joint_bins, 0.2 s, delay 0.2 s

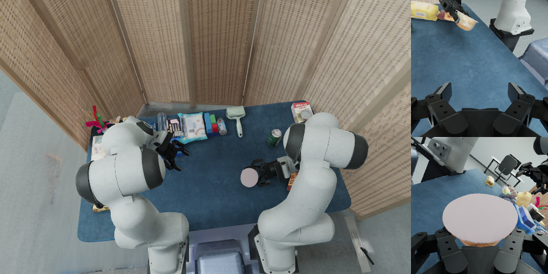R joints -4 18 -17 -152 60 96 105, 276 -149 116, -15 95 -27, 77 29 57, 62. L joints 4 1 7 -145 -42 103 100, 336 163 181, -33 -73 -60, -93 35 10, 81. Camera -147 45 1253, 50 1 -87, -3 -100 -3

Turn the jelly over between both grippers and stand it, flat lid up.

131 133 127 128 129 134 154 65 135 115 131 116 138 144 120 245
